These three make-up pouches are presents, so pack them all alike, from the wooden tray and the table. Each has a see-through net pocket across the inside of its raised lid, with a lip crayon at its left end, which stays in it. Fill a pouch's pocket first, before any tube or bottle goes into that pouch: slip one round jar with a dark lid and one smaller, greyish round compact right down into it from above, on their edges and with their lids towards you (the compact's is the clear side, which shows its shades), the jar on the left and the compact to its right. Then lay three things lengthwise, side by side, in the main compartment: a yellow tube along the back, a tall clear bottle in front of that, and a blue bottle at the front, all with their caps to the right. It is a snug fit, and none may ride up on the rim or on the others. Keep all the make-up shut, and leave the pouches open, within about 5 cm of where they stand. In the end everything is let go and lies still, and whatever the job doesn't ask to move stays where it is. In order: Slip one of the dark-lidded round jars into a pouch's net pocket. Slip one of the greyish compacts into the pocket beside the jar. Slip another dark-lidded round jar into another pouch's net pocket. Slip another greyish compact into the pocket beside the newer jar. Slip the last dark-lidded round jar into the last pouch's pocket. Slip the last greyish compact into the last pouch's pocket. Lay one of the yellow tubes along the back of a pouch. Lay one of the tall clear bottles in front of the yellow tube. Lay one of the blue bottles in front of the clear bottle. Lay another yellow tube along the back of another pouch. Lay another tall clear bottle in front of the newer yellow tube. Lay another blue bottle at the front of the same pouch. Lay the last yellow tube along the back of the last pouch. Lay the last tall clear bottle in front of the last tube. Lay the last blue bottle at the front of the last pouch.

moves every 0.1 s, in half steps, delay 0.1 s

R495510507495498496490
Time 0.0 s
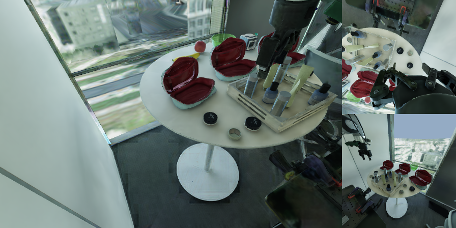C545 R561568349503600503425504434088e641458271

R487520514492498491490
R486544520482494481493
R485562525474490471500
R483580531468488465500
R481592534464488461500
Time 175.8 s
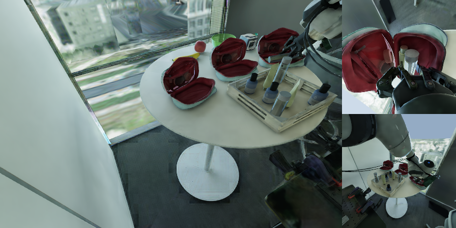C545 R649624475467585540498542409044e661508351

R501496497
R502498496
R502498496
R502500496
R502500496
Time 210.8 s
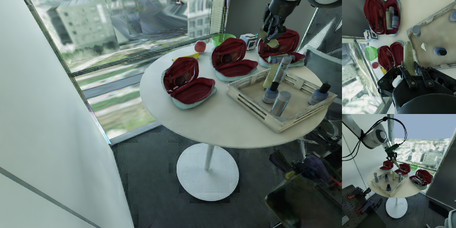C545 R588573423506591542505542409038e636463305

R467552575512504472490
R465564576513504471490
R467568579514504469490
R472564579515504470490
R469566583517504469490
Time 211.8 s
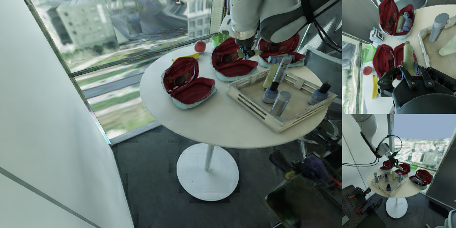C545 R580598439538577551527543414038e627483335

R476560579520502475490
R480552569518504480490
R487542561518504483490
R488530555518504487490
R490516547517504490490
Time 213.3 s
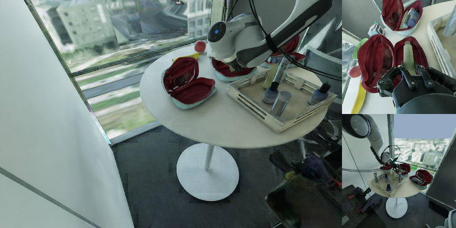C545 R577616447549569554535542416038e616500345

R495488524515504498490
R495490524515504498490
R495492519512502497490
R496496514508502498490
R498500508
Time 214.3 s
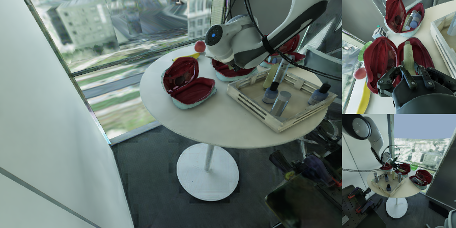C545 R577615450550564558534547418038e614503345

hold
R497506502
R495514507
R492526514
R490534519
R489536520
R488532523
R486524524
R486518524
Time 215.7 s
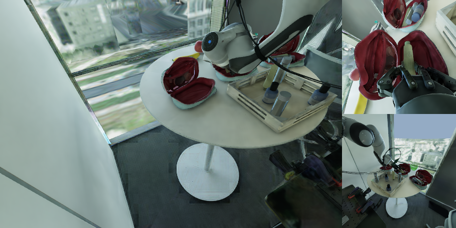C545 R575623455551564557532548418038e612511348

R495508507
R494502506
R494500506
R493500504498496497514
R495500503498496497507
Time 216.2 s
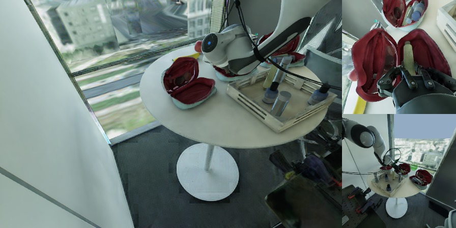C545 R575623456551564557532548418038e611512349

R497502502497496499507
hold
hold
hold
hold
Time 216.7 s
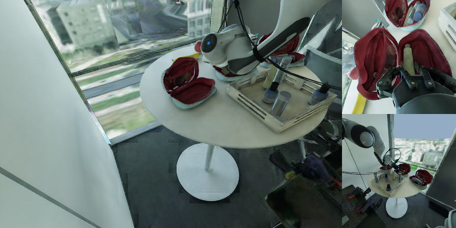C545 R575623456551564558534547418045e611512349

hold
hold
hold
hold
hold
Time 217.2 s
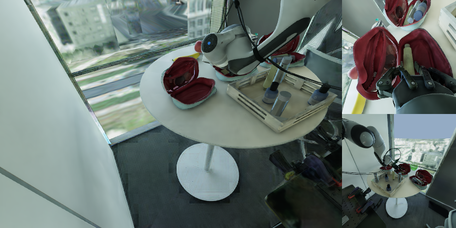C545 R574623456550564558535547419045e611512348

R499492491
R500484484
R493462472499502498500
R483438459
R484412440494508494500
R491390424493512488500
R499380410489516481500
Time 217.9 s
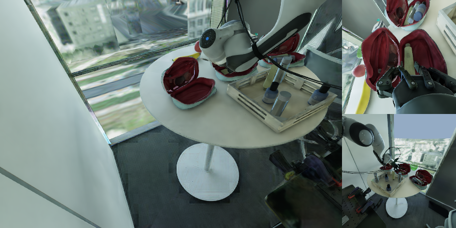C545 R571616453551565556533546417045e610508346

R504380399487518478500
R511402387486520476515
R517424382486520476515
R520450398489516481512
R521468397489514481500
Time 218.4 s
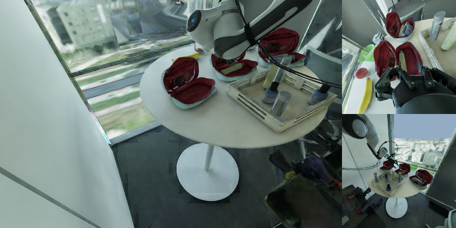C545 R568601438563563545528536411060e607500340

R526478393489516481500
R526482397490514483500
R523480392489516481500
R522478386491516480500
R521476393492516482500
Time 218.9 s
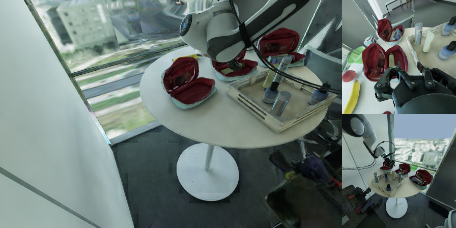C545 R570601423572561535523526406060e604498337

R519476389493516483500
R520476387494518482500
R522476395495518484500
R522476390496518481500
R521476388496518481500
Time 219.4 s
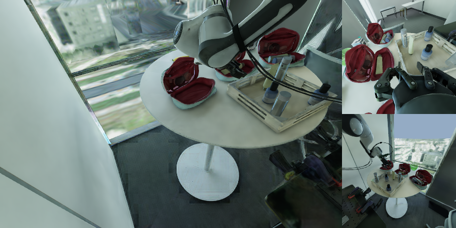C545 R570601407579557524517517403060e600498334

R520476396496516481500
R519476394496516481500
R521476388496518481500
R521478397497518483500
R520480396496518481500
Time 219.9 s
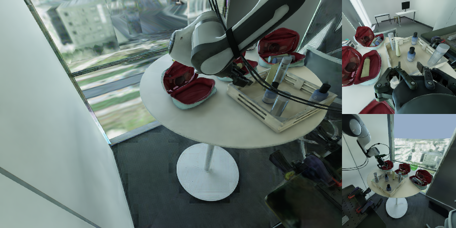C545 R571600390585551513510509401060e597498332

R520480391495518480500
R519482401498516480500
R518492399497516479500
R517498402497516479500
R518502411498516480500
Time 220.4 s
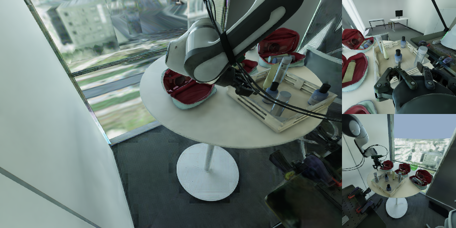C545 R572600374590544503502503400060e594498330

R521508425499514482500
R525508439500512484500
R528508449501512486500
R527504454502510487500
R525500460502508487500
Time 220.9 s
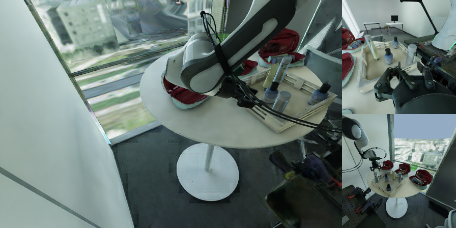C545 R573605365592539496497499400060e592501330

R526496469503508489500
R526494473503506489500
R528494477506506490500
R529496478506506490500
R527496479504506491500
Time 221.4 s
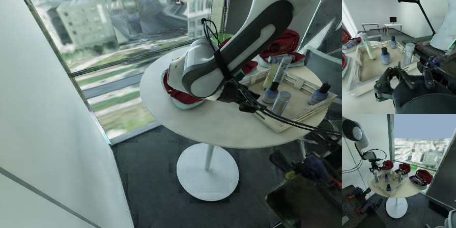C545 R575607363593537494495497400060e592503331

R524494481505504493500
R519490482505504493500
R518488483506504494500
R516488484506504494500
R516488484506504494500
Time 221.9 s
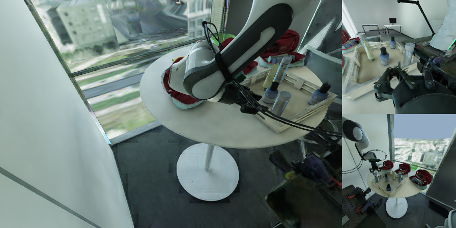C545 R577608362593536494494498400060e592503331

R514486485504502495500
R512486489
R508486493
R503486498
R500490500
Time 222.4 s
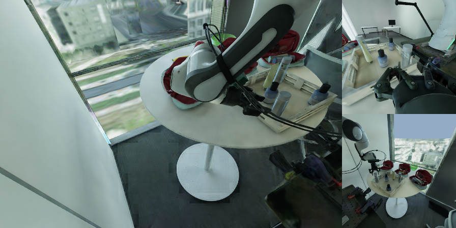C545 R578607361594534493493500400060e592503331

R498494501
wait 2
R500504500
R500504500
R498504501
R498504501
R498504501
R498504501
R498504501
R498504501
R498504501
R498504501
R498504501
R498504501
R506506503
R514508504
R527510503
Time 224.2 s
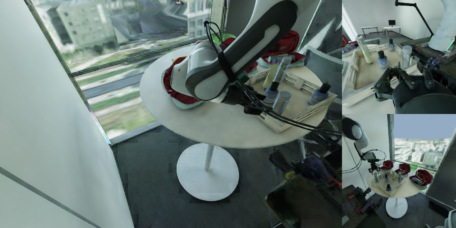C545 R579606360594534493493500400060e593502331

R540514502
R534510503
R536508502
R534504503
R534502503505496501500
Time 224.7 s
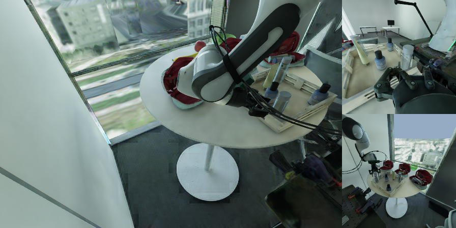C545 R584609360594534491491497400060e595501333

R526498506507496500500
R526496508507496500500
R522496510508496502500
R525498511510496501500
R524498514510496501500
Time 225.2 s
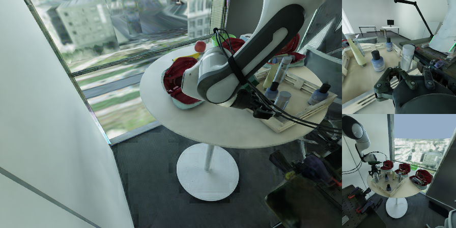C545 R588611359594534490491496400060e596501333

R523498512509496499500
R523498512509494499500
R517496513510494501500
R512494514510494501500
R511490515508494502500
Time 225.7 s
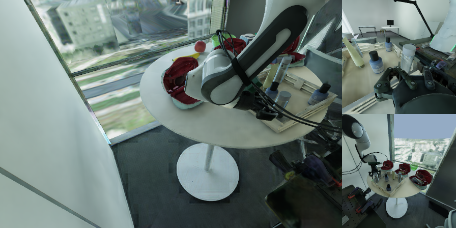C545 R590612358594533490491496401060e597500333

R509488516508494502500
R509490516508496502500
R508490514507496500500
R507492512507496500500
R505494509504496500500
